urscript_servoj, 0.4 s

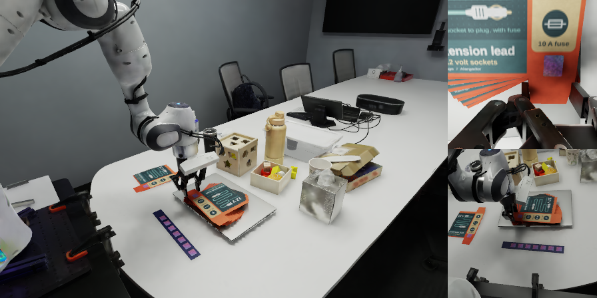R joints 11 47 -4 -121 13 172 -91, 550 56 51, 7 1 -100, -99 8 -7, 49. Camera 123 -661 629, 57 69 -44, 77 -64 -2
servoj([0.1927, 0.8134, -0.0656, -2.1139, 0.2263, 2.9941, -1.5834])
rq_move(114)

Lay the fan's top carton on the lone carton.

servoj([0.2026, 0.7889, -0.0729, -2.1279, 0.2249, 2.9781, -1.5779])
rq_move(139)
